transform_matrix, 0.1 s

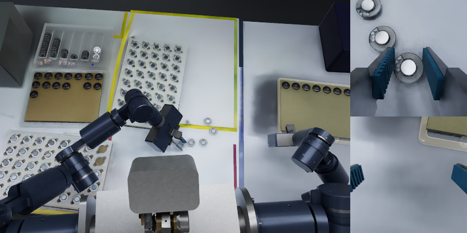R 308 -429 56, 29 0 -96, -2 -100 0, 91. L 336 -60 -8, -28 -50 -82, -88 48 0, 29. Camera -47 -12 1155, 40 -2 -92, -6 -100 0
right matrix: 0.957 -0.016 0.291 0.308 -0.016 -1.000 0.000 -0.429 0.291 -0.005 -0.957 0.056; gripper: 0.091
left matrix: -0.393 -0.877 -0.277 0.336 -0.721 0.480 -0.499 -0.060 0.571 0.004 -0.821 -0.008; gripper: 0.029

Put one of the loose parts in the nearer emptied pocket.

right matrix: 0.957 -0.017 0.291 0.307 -0.018 -1.000 -0.002 -0.431 0.291 -0.004 -0.957 0.054
left matrix: -0.394 -0.878 -0.272 0.337 -0.721 0.479 -0.500 -0.060 0.570 -0.001 -0.822 0.020; gripper: 0.012
